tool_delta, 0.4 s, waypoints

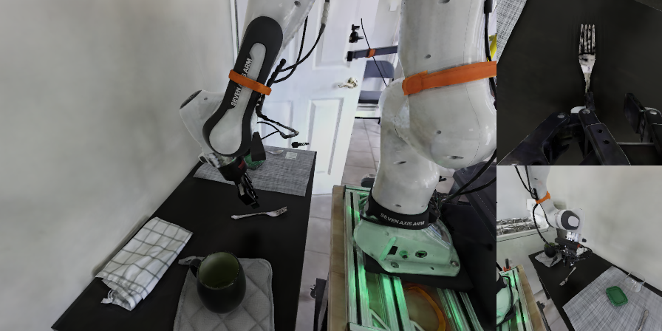R -3 477 557, 40 92 2, 7 -1 -100, 32. Camera 556, -2 54 84, 100 4 0

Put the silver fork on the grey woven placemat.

R487482517501500500501
